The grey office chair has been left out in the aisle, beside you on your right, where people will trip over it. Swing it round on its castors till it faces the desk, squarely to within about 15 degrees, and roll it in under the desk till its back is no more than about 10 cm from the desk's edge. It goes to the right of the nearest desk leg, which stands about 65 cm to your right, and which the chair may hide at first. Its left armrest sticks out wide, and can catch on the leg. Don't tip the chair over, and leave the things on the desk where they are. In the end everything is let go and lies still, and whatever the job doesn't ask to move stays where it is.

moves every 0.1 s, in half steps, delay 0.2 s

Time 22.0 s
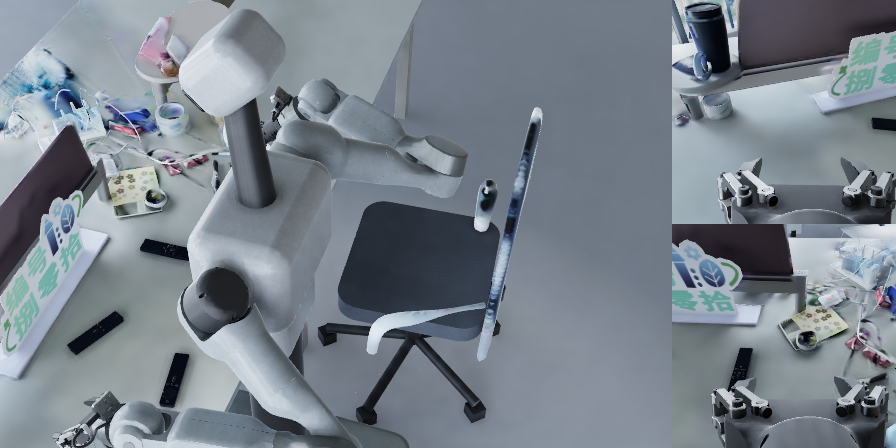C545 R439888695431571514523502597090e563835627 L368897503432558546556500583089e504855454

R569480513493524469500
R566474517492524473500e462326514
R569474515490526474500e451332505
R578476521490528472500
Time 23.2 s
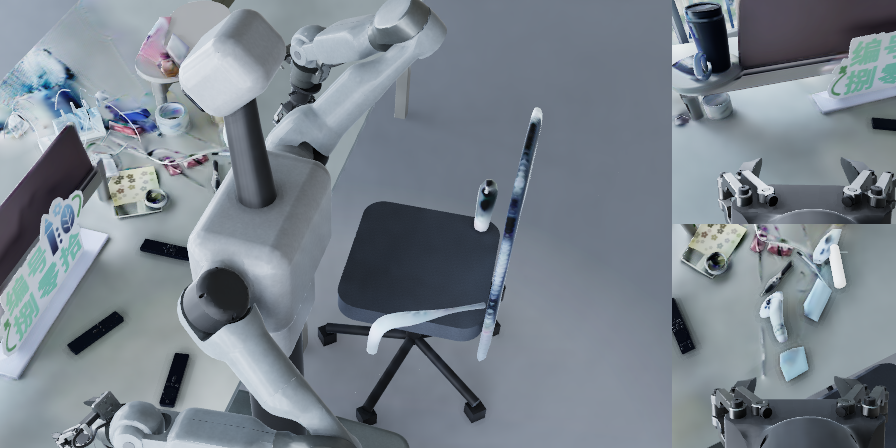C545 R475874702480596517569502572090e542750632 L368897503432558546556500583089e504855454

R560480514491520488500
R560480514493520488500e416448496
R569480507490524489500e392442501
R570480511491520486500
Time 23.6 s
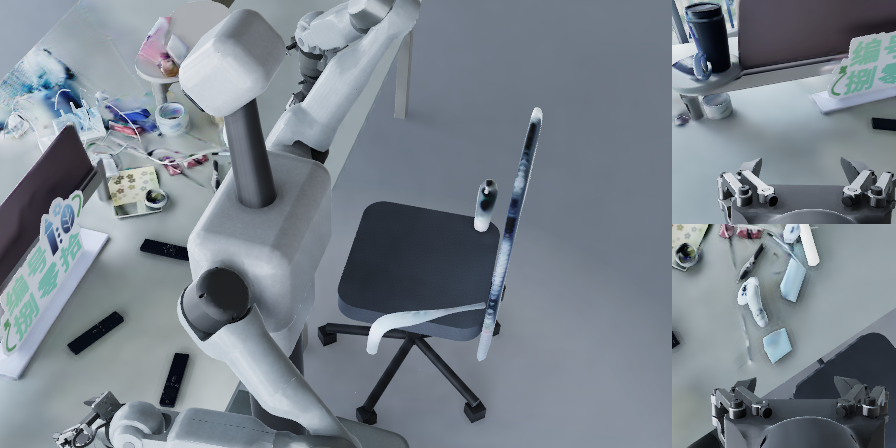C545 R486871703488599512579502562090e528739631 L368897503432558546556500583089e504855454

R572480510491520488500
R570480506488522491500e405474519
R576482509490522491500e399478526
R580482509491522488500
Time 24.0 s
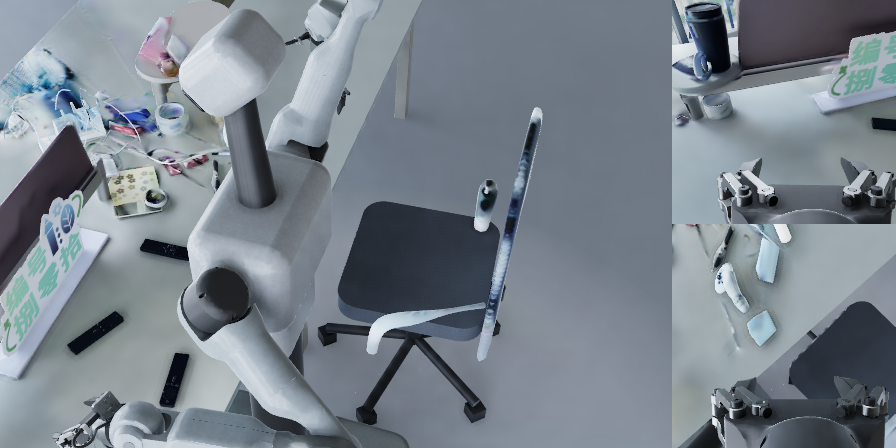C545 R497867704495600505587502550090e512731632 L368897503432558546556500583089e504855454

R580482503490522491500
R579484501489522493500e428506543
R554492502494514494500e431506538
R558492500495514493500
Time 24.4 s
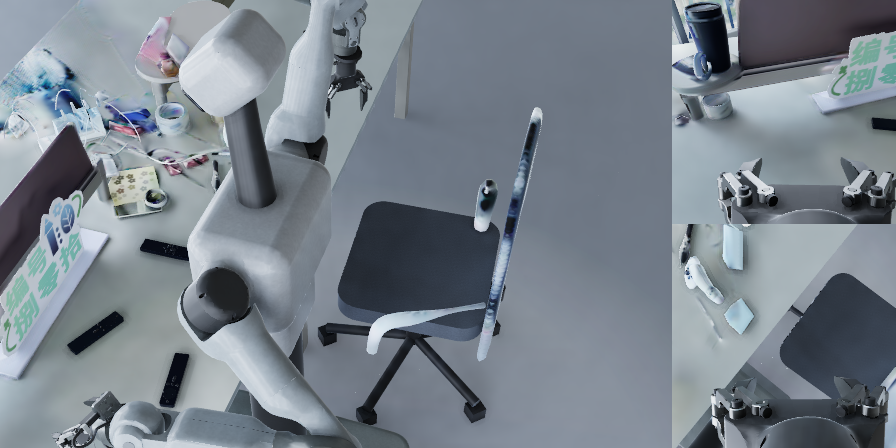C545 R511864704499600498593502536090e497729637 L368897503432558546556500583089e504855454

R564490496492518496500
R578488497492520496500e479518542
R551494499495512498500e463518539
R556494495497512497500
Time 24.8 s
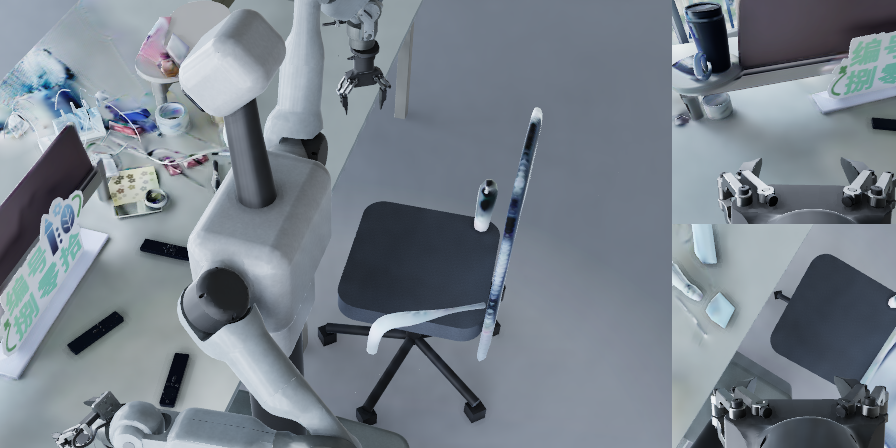C545 R523862704501600493597501525090e490730643 L368897503432558546556500583089e504855454

R568492493495516498500
R578492493495518498500e498524541
R546498498497512499500e474524541
R554498491499512496500
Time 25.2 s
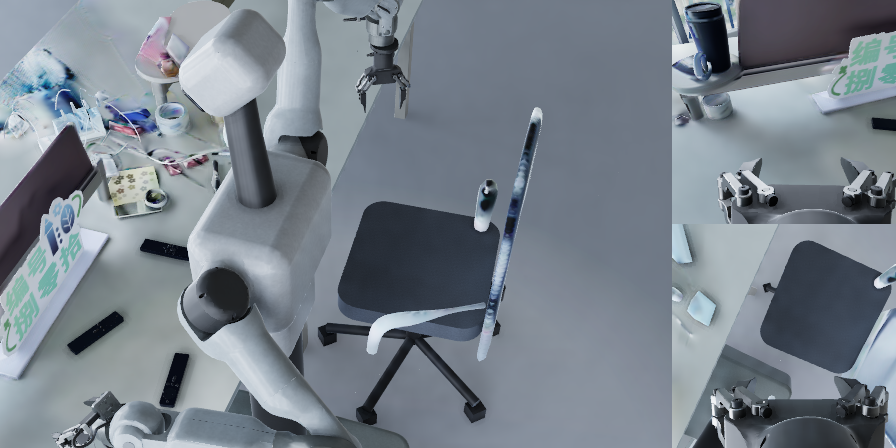C545 R534860703501599489599501515090e487733649 L368897503432558546556500583089e504855454

R564494490499514498500
R576494487500516500500e512526538
R547498494500510500500e488530543
R555500487499510496500
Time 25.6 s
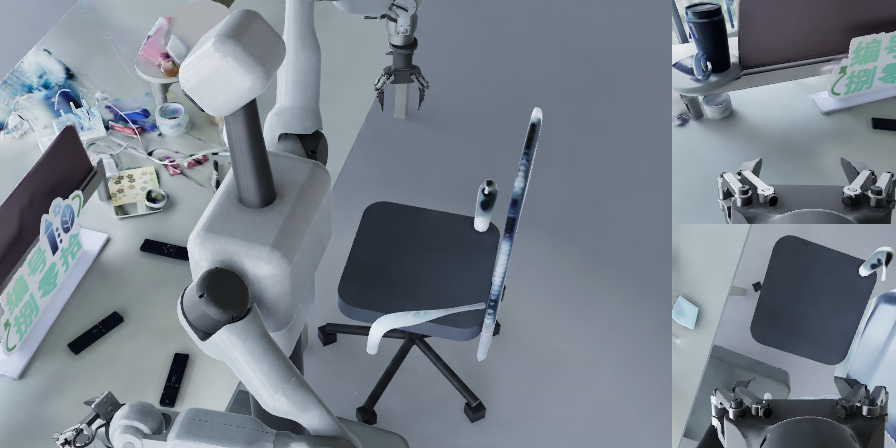C545 R546859701500599489600500506090e487737655 L368897503432558546556500583089e504855454

R565498485502512499500
R575498484502514499500e524528532
R547500489502510499500e498532537
R551502484501508497500
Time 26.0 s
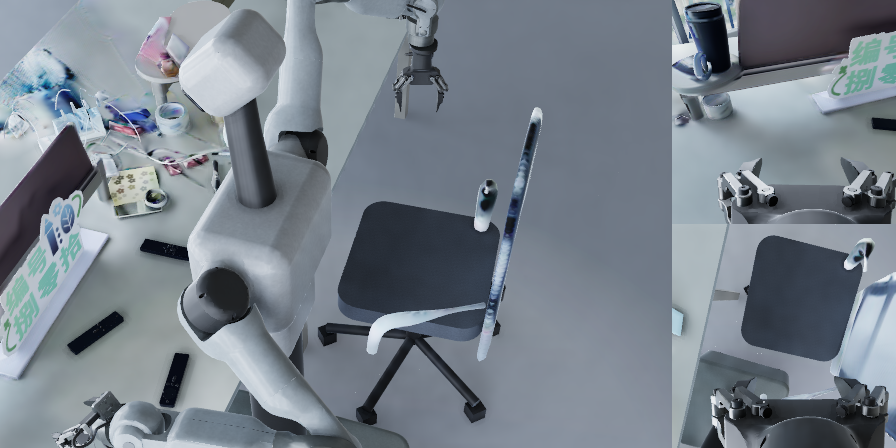C545 R557858699500599490600500497090e489741661 L368897503432558546556500583089e504855454

R563500479506510498500
R573502478508512499500
R546502486504508501500e519520517
R544504486506508500500e519518517
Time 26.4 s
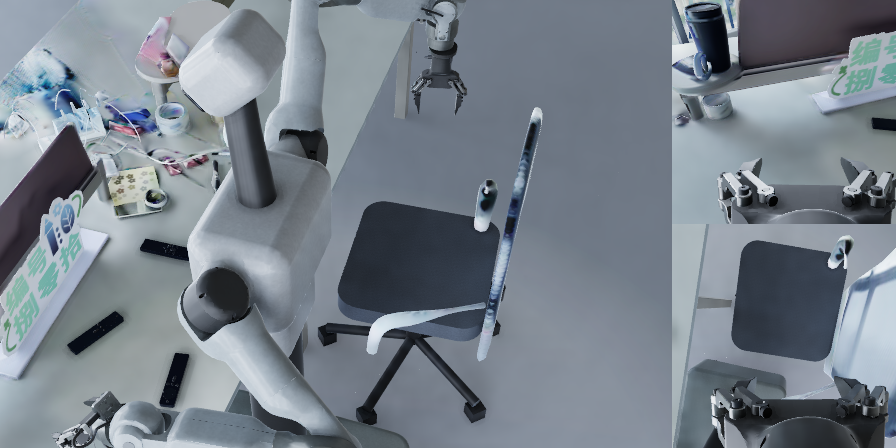C545 R568858696500600493600499491090e492745665 L368897503432558546556500583089e504855454

R562506478509510497500
R572506470512510498500
R542504481506506500500
R542506481508506499500
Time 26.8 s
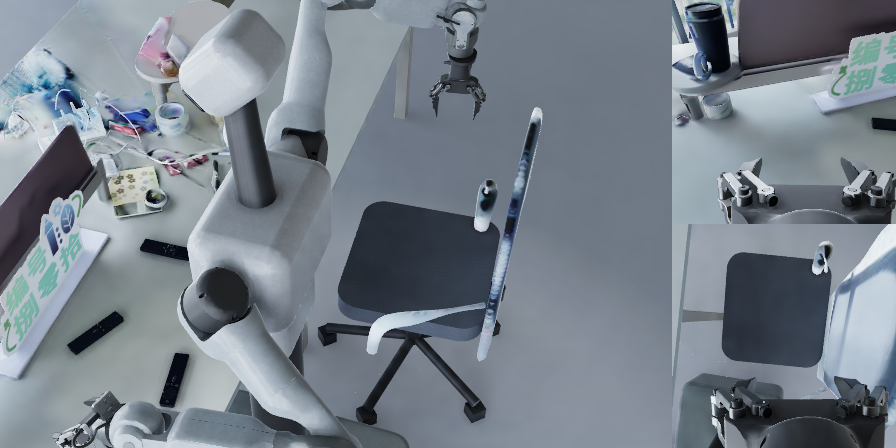C545 R579858692500600499599500485090e498747666 L368897503432558546556500583089e504855454

R556508478514506497500
R566510465518510498500
R539506478513508500500
R537508474513506500500
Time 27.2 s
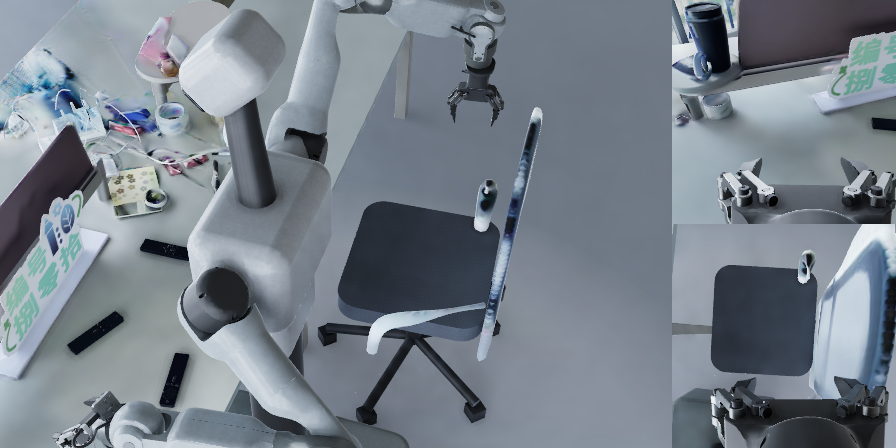C545 R590860688502600507598499481090e506747663 L368897503432558546556500583089e504855454

R550510469519504495500
R558514456522508496500
R532510471513506500500
R532512469516506498500
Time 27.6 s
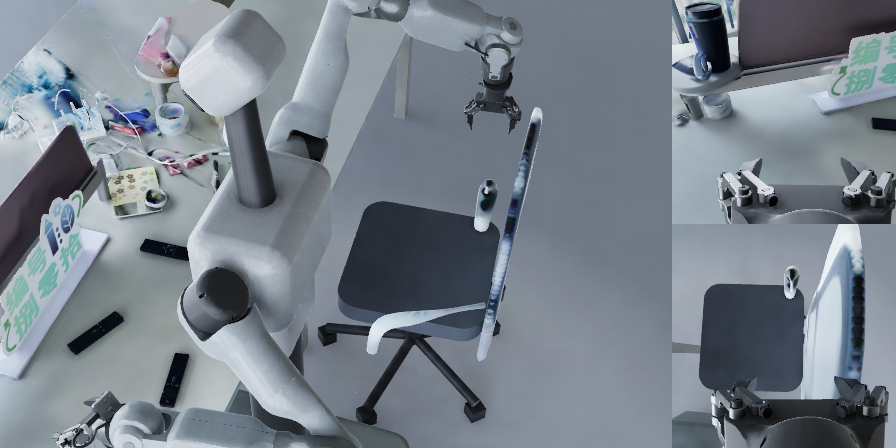C545 R600861683505598519597499478090e514745657 L368897503432558546556500583089e504855454

R544516463523504494500e550484433
R544518450524508496500e558486424
R532516459523506498500
R525516463518504498500
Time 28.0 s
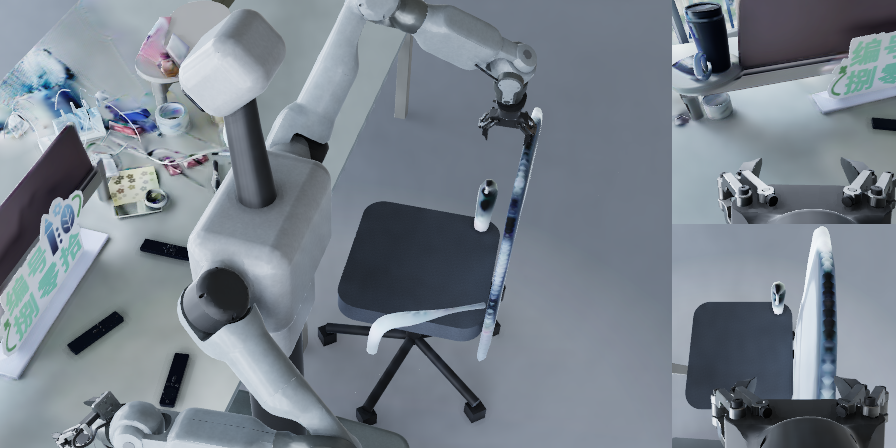C545 R608864676510595531597498475090e522743648 L368897503432558546556500583089e504855454

R520514467516504498500
R514512474513504500500
R513510476510504498500
R511508483508502497500
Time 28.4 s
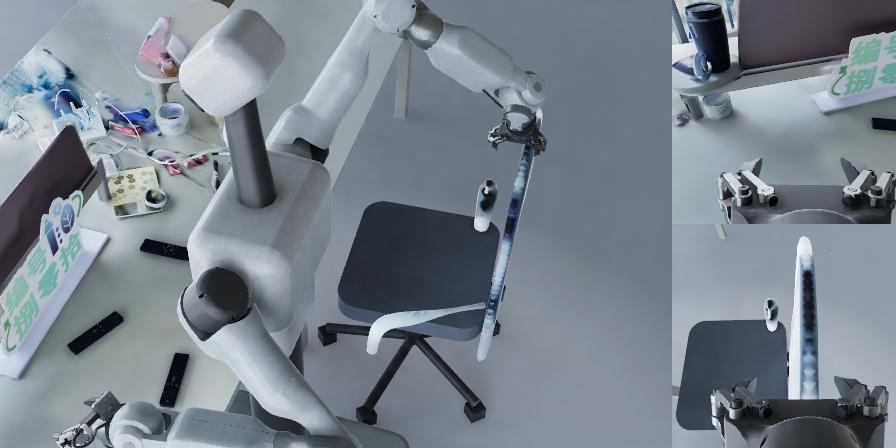C545 R613867670512590543596500473090e530743638 L368897503432558546556500583089e504855454

R506506487
R505504490504502501500
R505504490506502500500
R504504488
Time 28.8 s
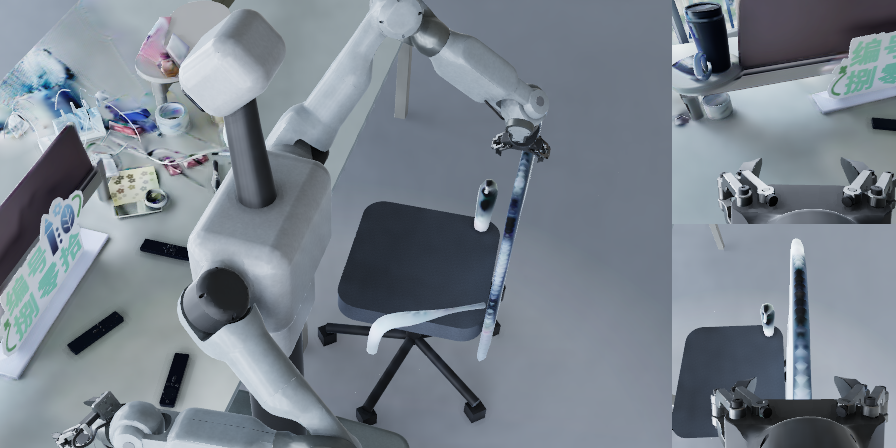C545 R615868667514588546596500472090e533743634 L368897503432558546556500583089e504855454

R504506488504502499500
R507504489506500498500
R503504490
R501502496
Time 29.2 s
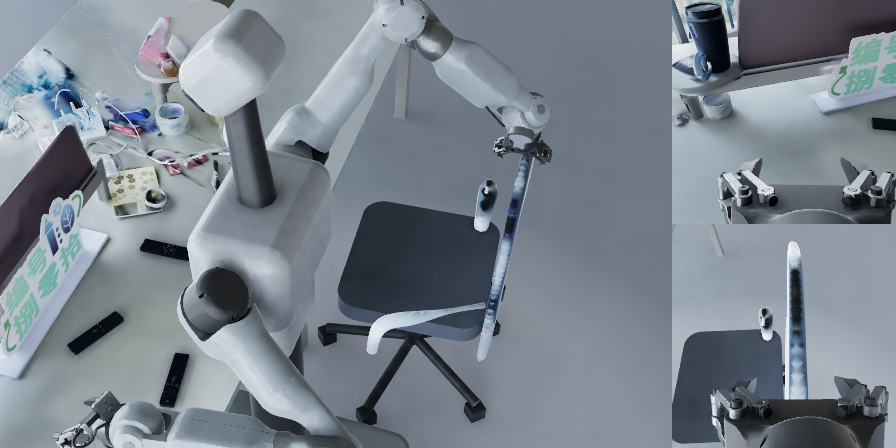C545 R616869665515586549596500471090e534743632 L368897503432558546556500583089e504855454

hold
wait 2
R500510500
R501520502
R503546508500504500500
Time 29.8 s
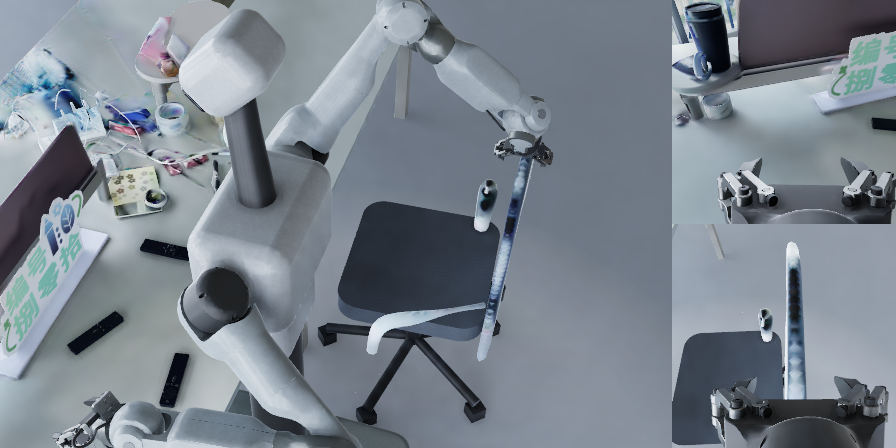C545 R617869665515585550596500471090e536744631 L368897503432558546556500583089e504855454

R505568515
R496552512499502503500
R498546513
R507544514e526524495
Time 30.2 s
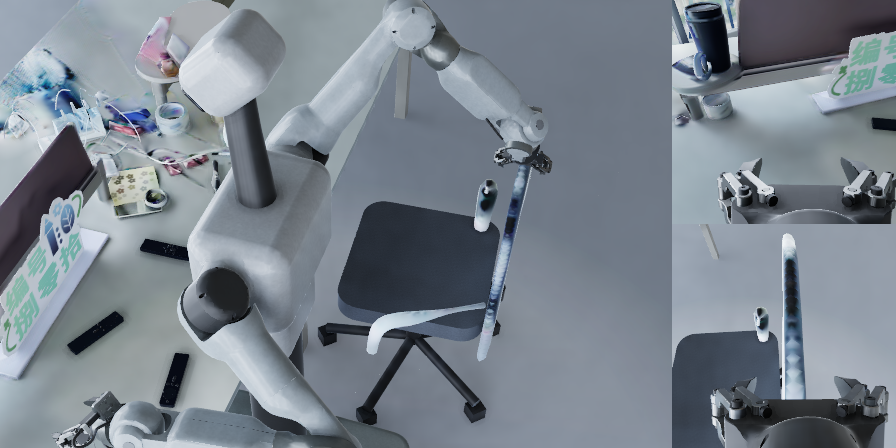C545 R617878666516585550595500469090e540748631 L368897503432558546556500583089e504855454

R502550516e528526494
R500528513
R503520509502500499460
R504522511500500500460
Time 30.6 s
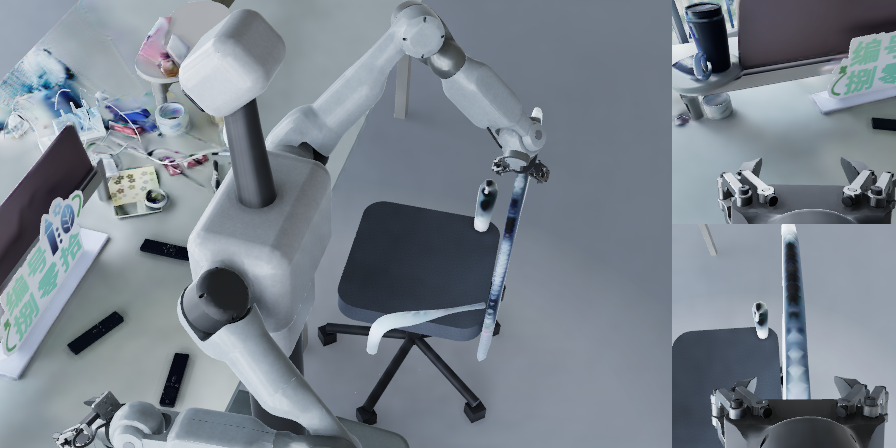C545 R618886668516585550595500469090e544752631 L368897503432558546556500583089e504855454

R502526510500500500470
R503520509500500500489
R502516506
R504512505
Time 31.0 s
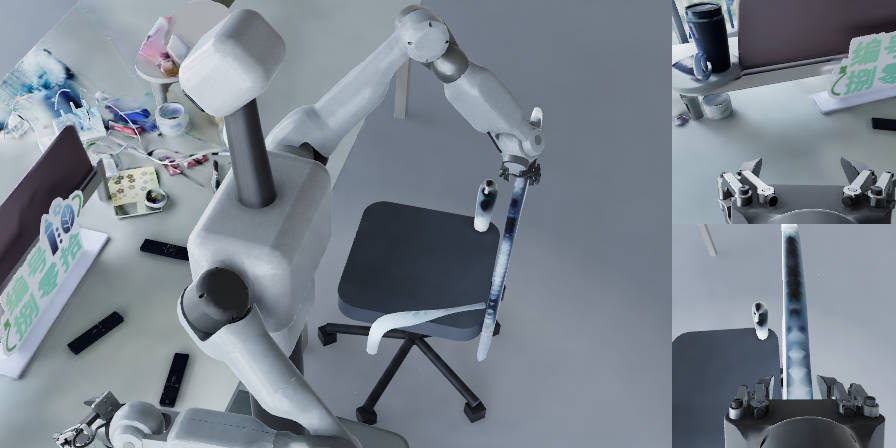C545 R618890670516585550595500469051e546754631 L368897503432558546556500583089e504855454

R503508503
R503508503
R503510503
R503512503
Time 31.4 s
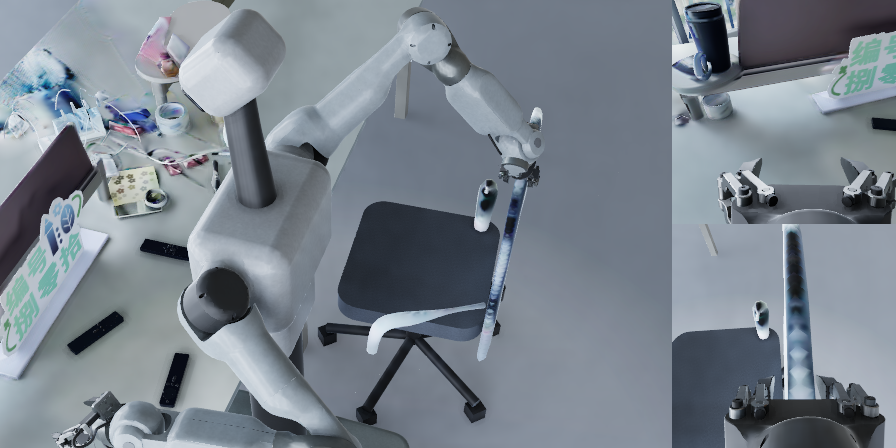C545 R619892671516585550595501469050e547756632 L368897503432558546556500583089e504855454

R503508503
R503504503500500500460
R503500503499500498460
R503500501499500498462
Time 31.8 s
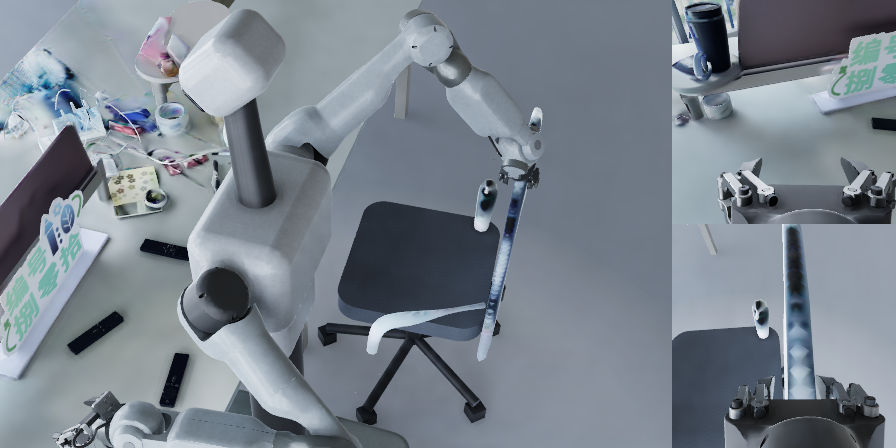C545 R619894671516585550595501469044e548757632 L368897503432558546556500583089e504855454

R499500503500500500481
R499500503500500500483
R498500501500500500483
R500500500500500500484
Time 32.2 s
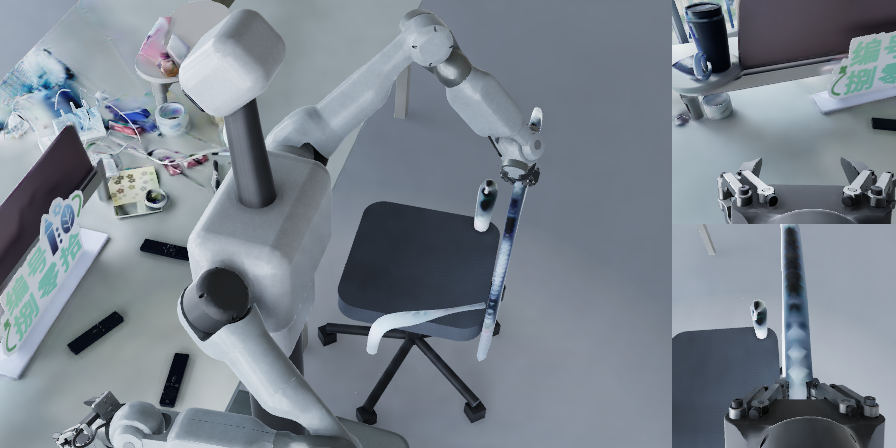C545 R619894671517585550595500468017e548757632 L368897503432558546556500583089e504855454

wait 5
R499500503
R499500503500504500490
R499500503500508500490
R496500508500512500490
R494500513500514500490
R486500533500512500490
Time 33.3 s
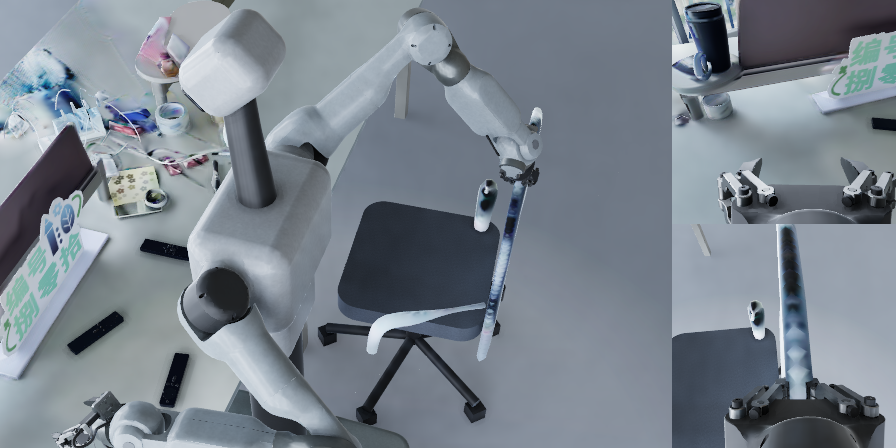C545 R619894671519585549594500465017e547757633 L368897503432558546556500583089e504855454

R477500555503512501490
R471500579504502501490e494492500
R466500595504494501490e502498493
R471500579505494502490
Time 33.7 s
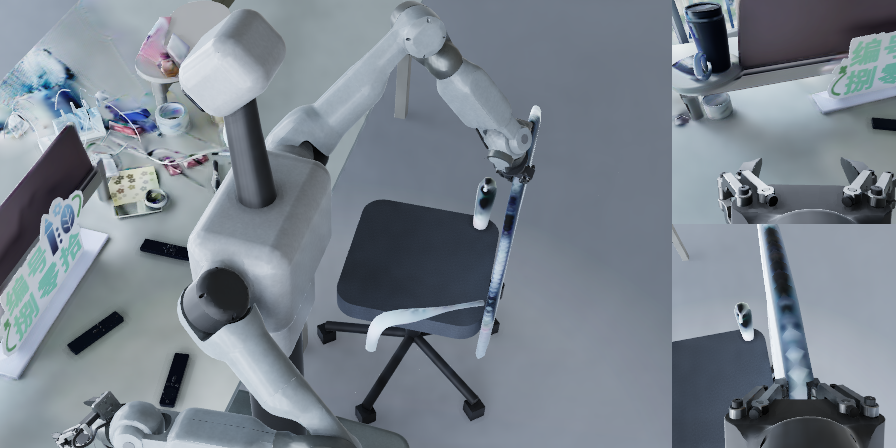C545 R619894675524586546590498455018e545755636 L368897503432558546556500583089e504855454

R476500575505492502490
R483500572503494501490
R491502563502494499490e508510499
R488502568504494499490e512512493
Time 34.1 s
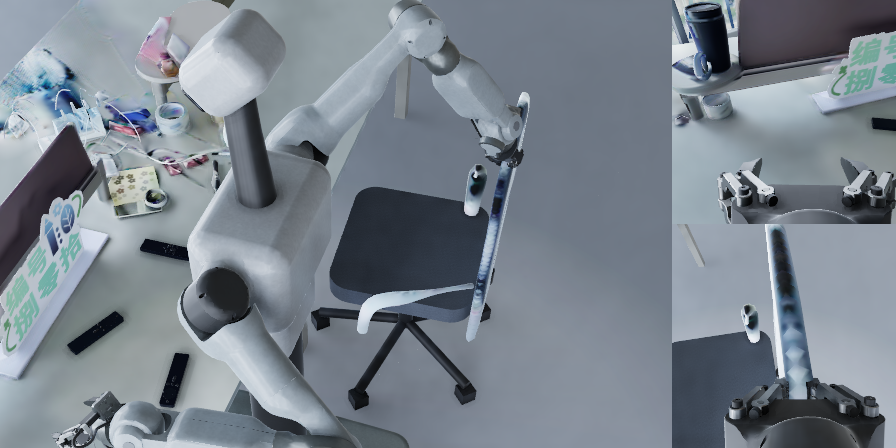C545 R613894690521585549592500460018e545755636 L368897503432558546556500583089e504855454

R484500578504494501490
R482500574504494501490
R480502581506492500490
R480502586506494500490e513520506
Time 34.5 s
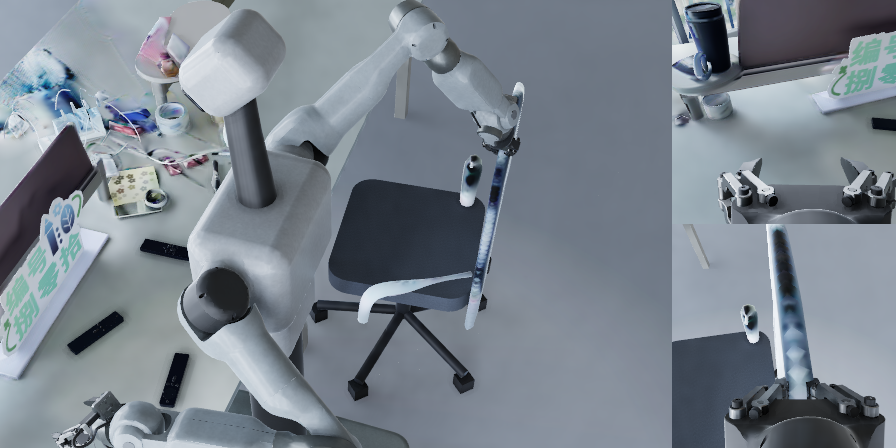C545 R613894701521584550593499463018e546757637 L368897503432558546556500583089e504855454

R483502576504494501490e515520501
R479502578505494502490
R479502578504496501490
R483502572504496501490
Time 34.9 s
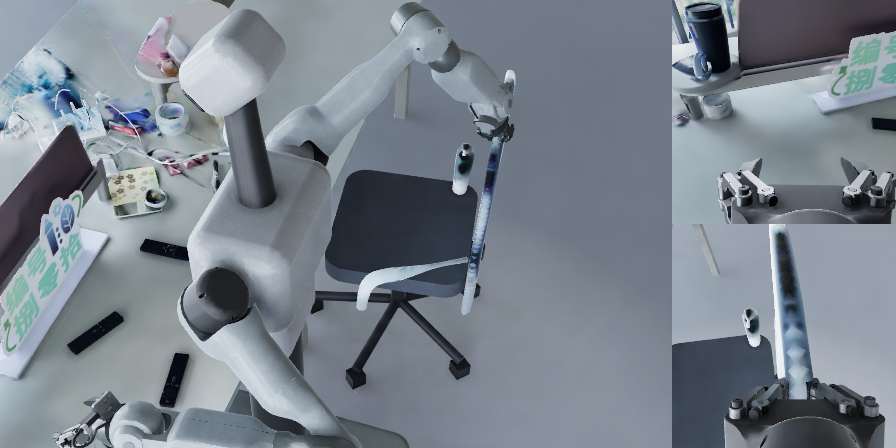C545 R610894715519583553594499467017e547760640 L368897503432558546556500583089e504855454

R480502575504494501490e510524511
R480502580504496501490e512528510
R480502575504496501490
R477502578504496501490
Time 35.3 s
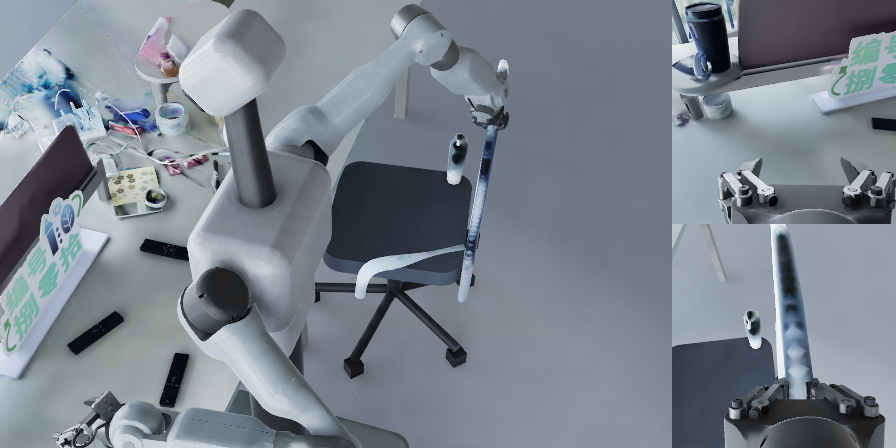C545 R609894728519582555595499469017e548764643 L368897503432558546556500583089e504855454

R476502581504496501490
R476502575504496501490e507530519
R474502575505496502490e508532516
R473502580505498502490
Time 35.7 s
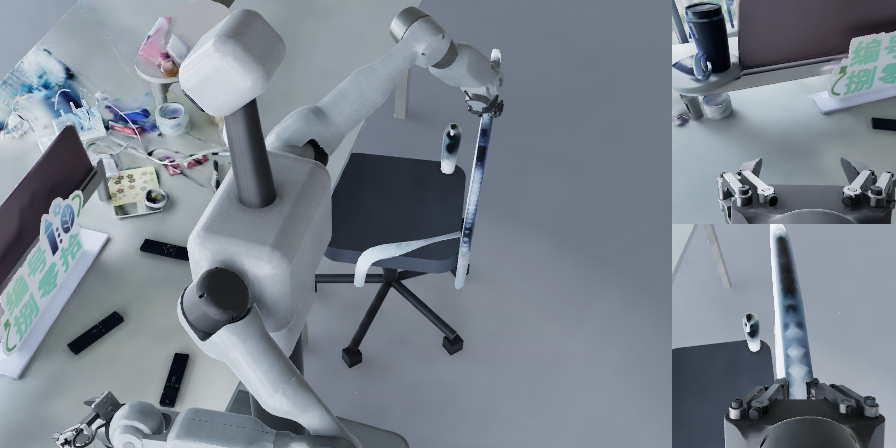C545 R606894741518581556596498471017e548768648 L368897503432558546556500583089e504855454

R477502572
R471502574504496501490
R468502577504496501490
R471502572e502536523
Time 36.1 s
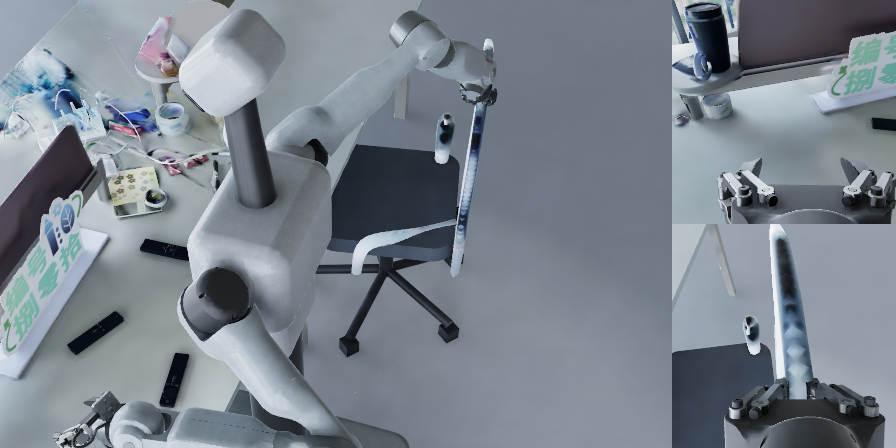C545 R604894754518579558596499472017e548774652 L368897503432558546556500583089e504855454

R465504574e500538523
R462502577503496503490
R464502572
R460504572
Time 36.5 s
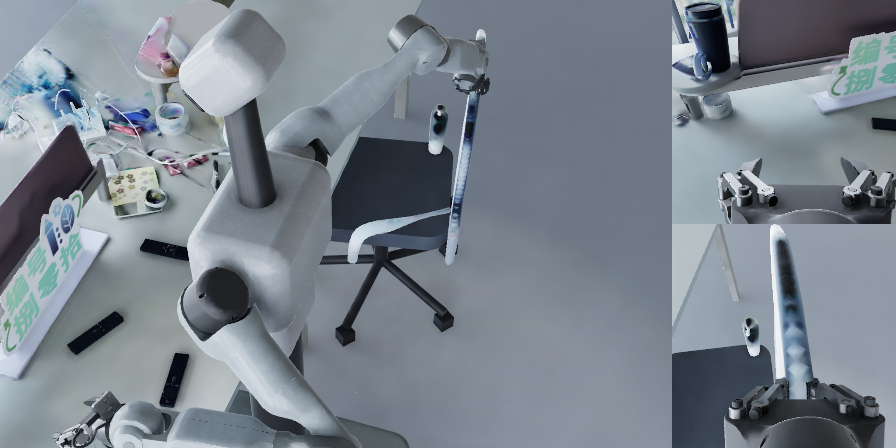C545 R600893766517579559596498474017e548780657 L368897503432558546556500583089e504855454

R456504573
R459504568
R450504569501496504490
R446504568
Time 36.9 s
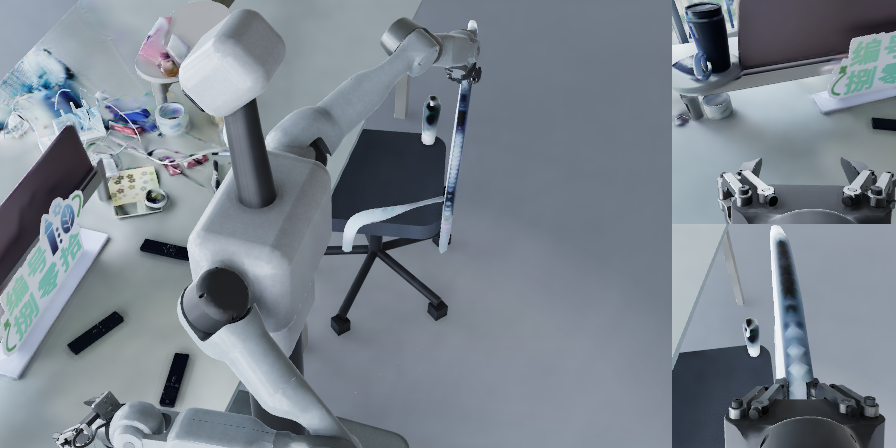C545 R596893779517579560597498475017e544786664 L368897503432558546556500583089e504855454

R450504563
R443504561
R439504560503498501490
R443504555
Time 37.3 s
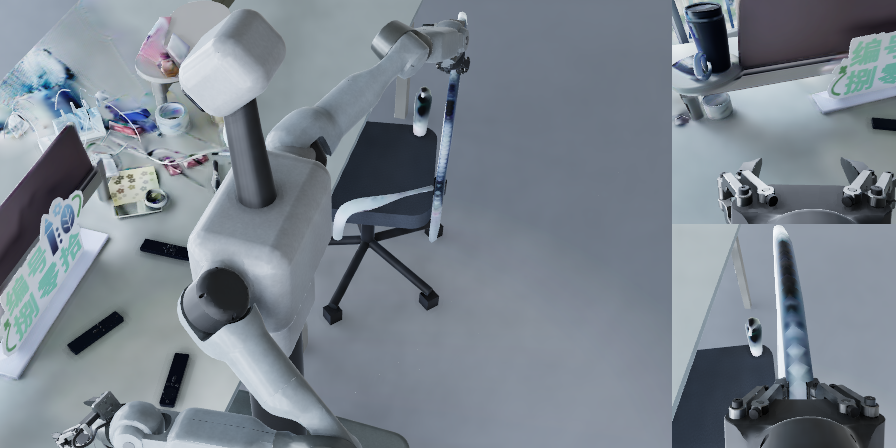C545 R588893790516579560597499476017e540792671 L368897503432558546556500583089e504855454

R434504552
R427504552
R432504546501496502490e478526521
R423504540e480518516
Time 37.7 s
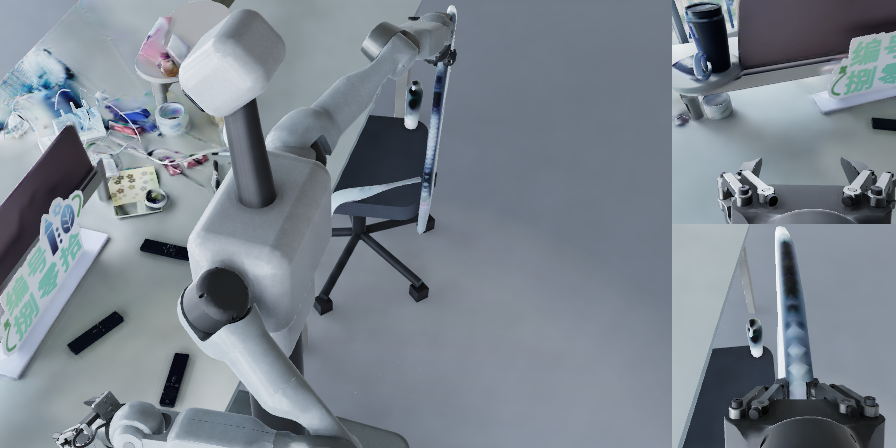C545 R580893800516578560597499476017e535796676 L368897503432558546556500583089e504855454

R415504537
R422504532
R417504528
R413504523
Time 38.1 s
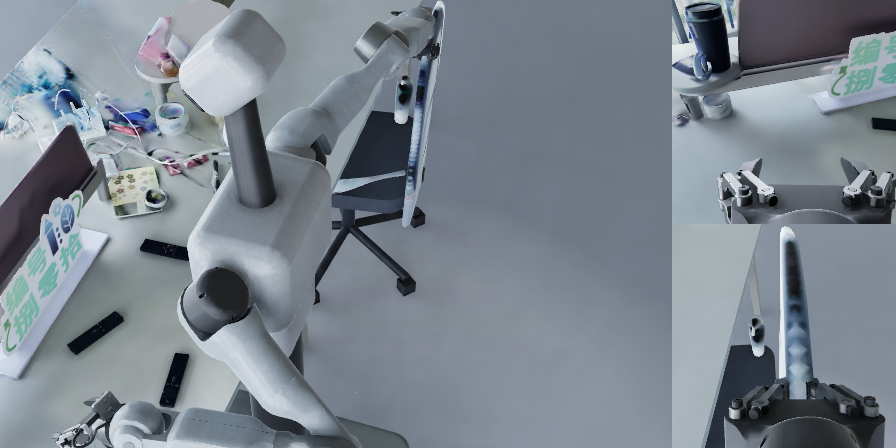C545 R568893806516578561597498476017e531799679 L368897503432558546556500583089e504855454

R419504518499500504490
R424504513
R429504509
R438504505
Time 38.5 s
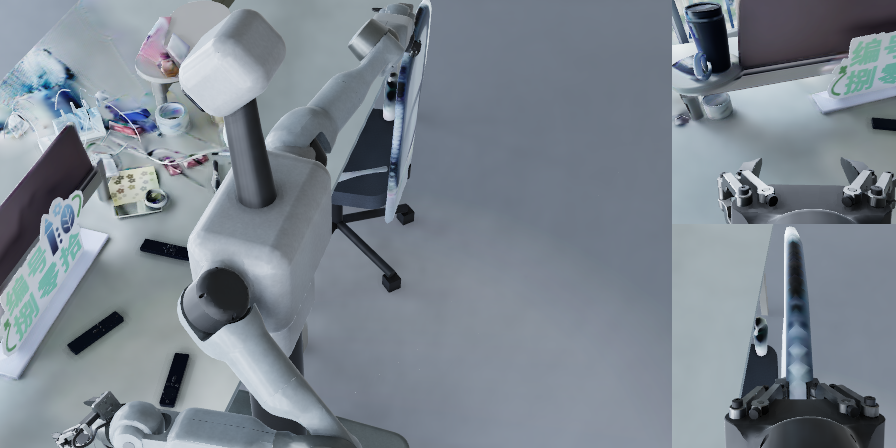C545 R556893810516578561597498476017e528798681 L368897503432558546556500583089e504855454

R452504502
R460504502
R464504500
R468504499499500503490
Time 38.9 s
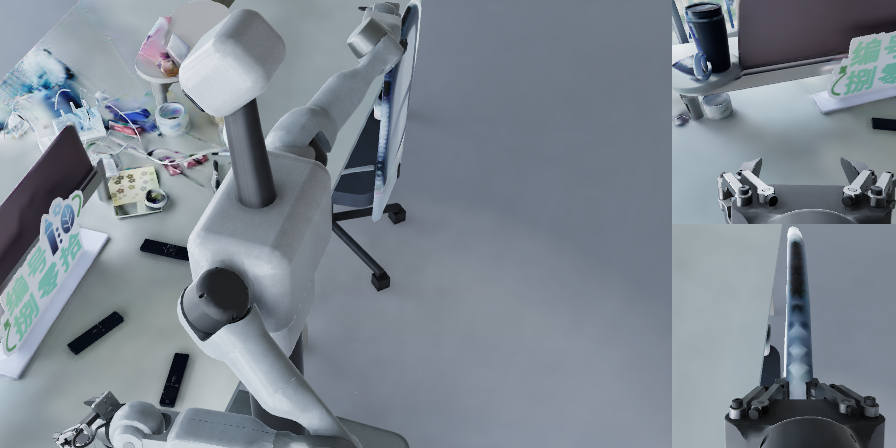C545 R547893811516578561597499476017e527798681 L368897503432558546556500583089e504855454

R470504498
R472504499
R472504499
R472504499
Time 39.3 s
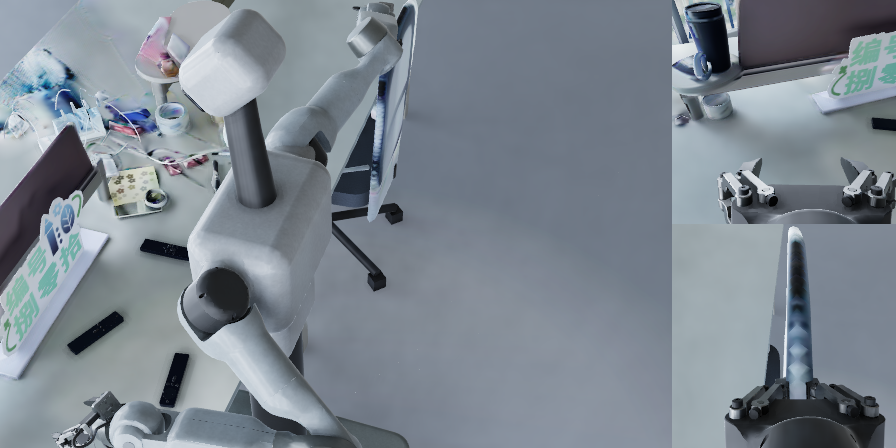C545 R544893811516578560597499475017e527797681 L368897503432558546556500583089e504855454

R472504499
R472504499501500502490
R478504499
R483504500
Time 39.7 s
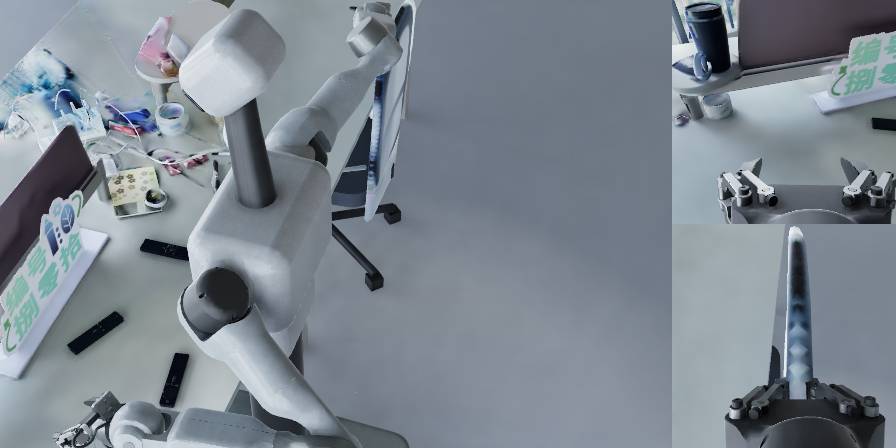C545 R541893811517578560597499475017e527797681 L368897503432558546556500583089e504855454

R485504499
R487504498
R487504498
R487504498
R487504498
R489504500
R489504500
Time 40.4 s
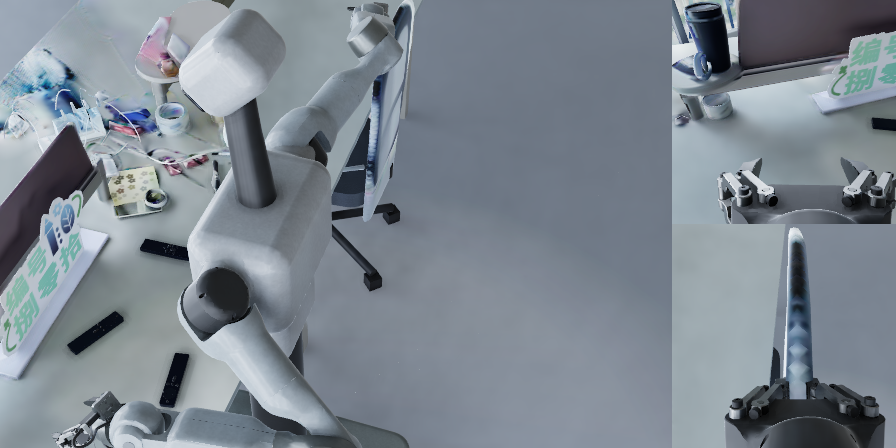C545 R540893811517578561597499475017e527797681 L368897503432558546556500583089e504855454

R491504499
R491502499
R491502499499500503540
R491502499499500503540
R496502499498500501540
R508500499499500498540
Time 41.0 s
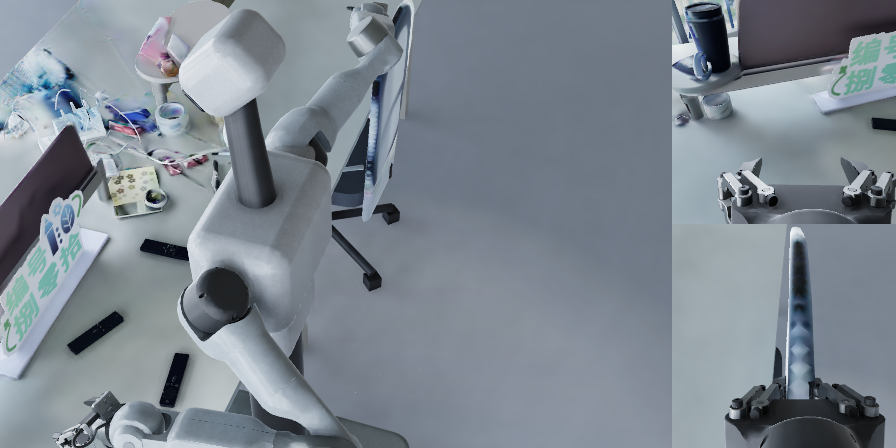C545 R539894811515578561597500475032e527797681 L368897503432558546556500583089e504855454

R512488498501502497534
R510482492501502497522
R503466480500500500508
R502454471
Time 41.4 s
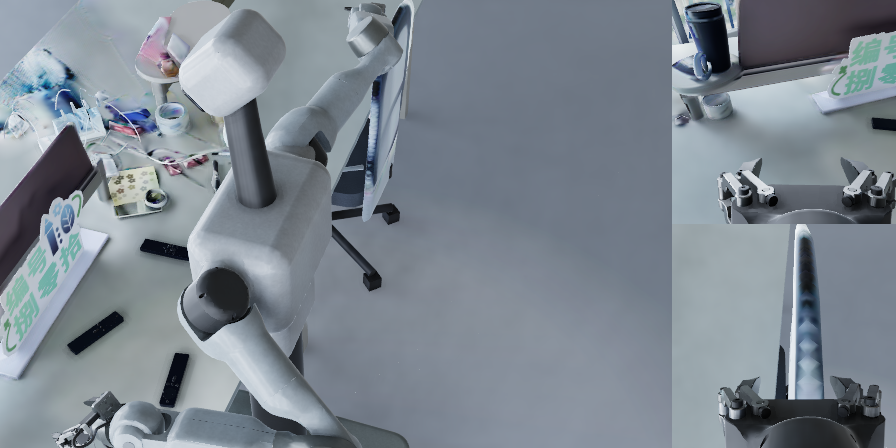C545 R537894811515578560597500475084e528797680 L368897503432558546556500583089e504855454

R501430461
R498418452
R496408453
R499406451
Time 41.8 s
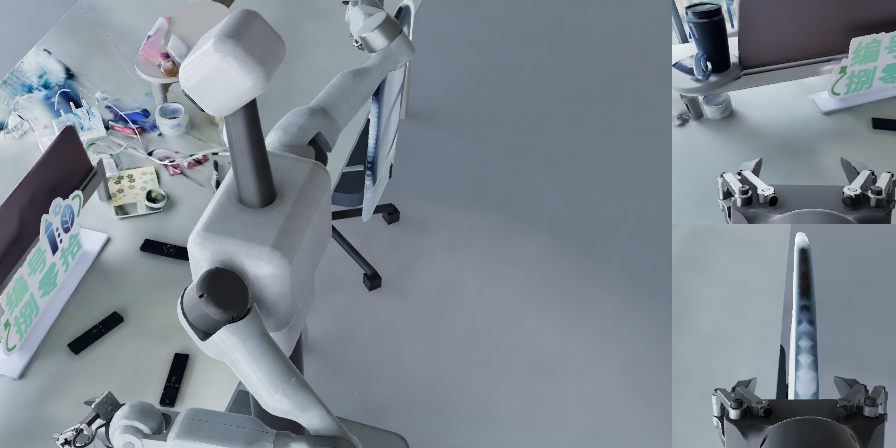C545 R535884804515579560597500476089e534790674 L368897503432558546556500583089e504855454

R498406454
R499406456
R499430468e511452464
R503452480e502462476
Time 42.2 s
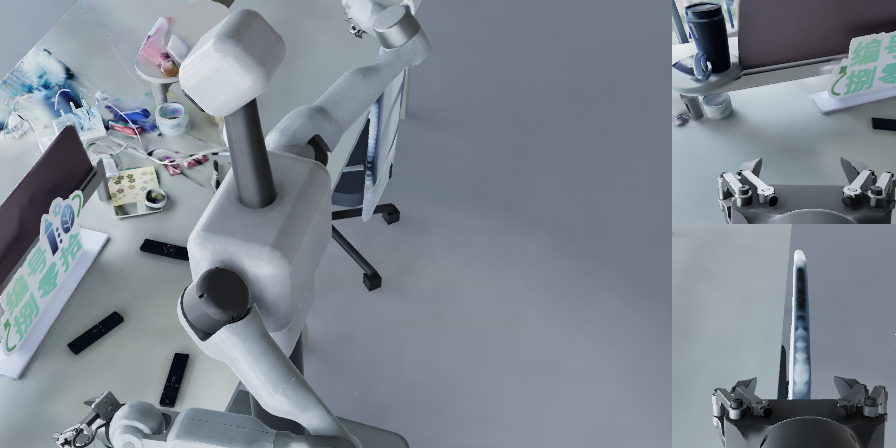C545 R533867795515579560597501476089e541780665 L368897503432558546556500583089e504855454

R507478489
R508490497
R508496497
R506498498
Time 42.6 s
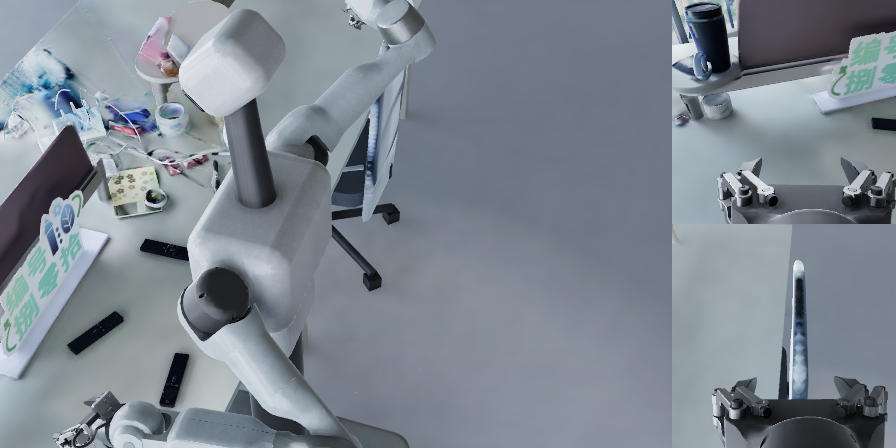C545 R532859792514578561597501476089e543775660 L368897503432558546556500583089e504855454

R506498498
R506498498
R504498499
hold
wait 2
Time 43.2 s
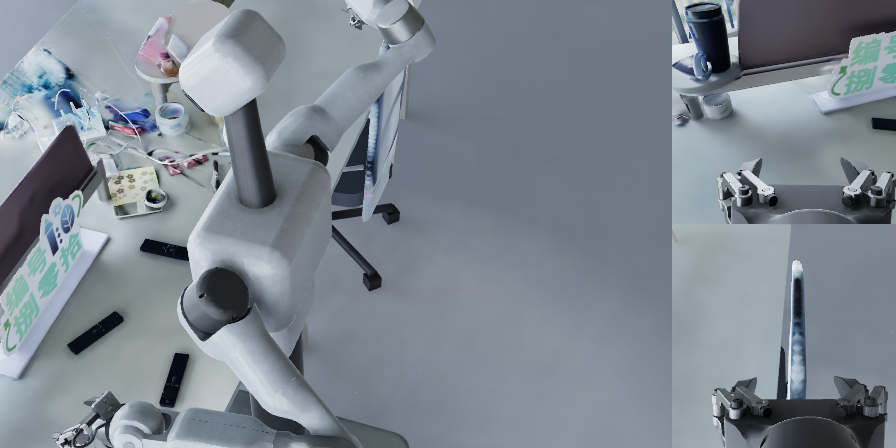C545 R533859791515578560597500476089e543774660 L368897503432558546556500583089e504855454

hold
hold
hold
hold
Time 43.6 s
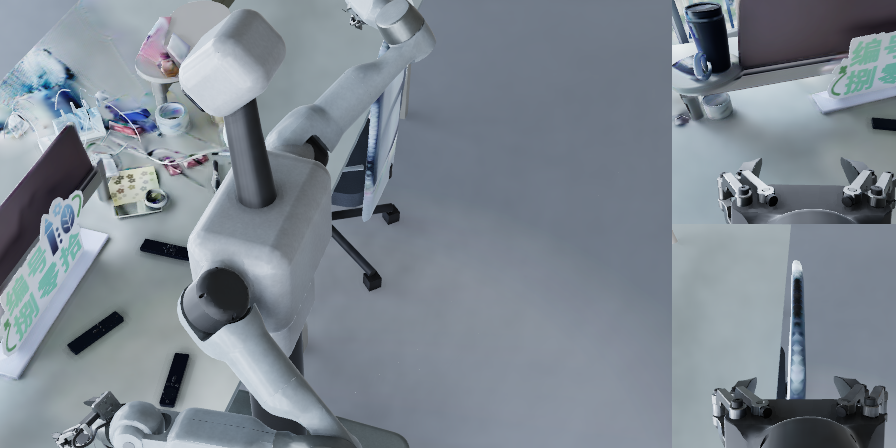C545 R533859791515578560597500475089e542774660 L368897503432558546556500583089e504855454

hold
hold
hold
hold
